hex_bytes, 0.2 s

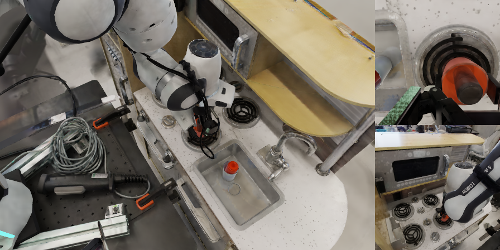R 43 833 513, 0 100 0, -50 0 86, 57. Camera 883, 0 85 53, 100 0 0

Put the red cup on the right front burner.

7EF8057E48008008002F7
